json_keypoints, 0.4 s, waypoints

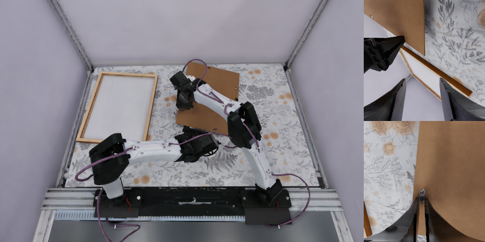R 416 41 69, 42 15 -89, -3 -98 -18, 7. L 252 23 119, 73 -5 -68, -65 25 -72, 47. Camera -158 19 959, 49 2 -87, 1 -100 -2
{"right": {"points": [365.9, 22.6, 176.6, 416.6, 54.5, 71.7, 415.7, 27.8, 66.7]}, "left": {"points": [164.1, 29.5, 200.0, 230.6, 31.6, 94.6, 274.0, 14.8, 143.1]}}

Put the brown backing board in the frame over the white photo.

{"right": {"points": [370.2, 68.4, 195.0, 422.4, 94.3, 89.7, 419.0, 75.1, 85.2]}, "left": {"points": [142.3, 10.2, 134.7, 234.3, 5.3, 50.6, 261.1, -17.8, 109.0]}}
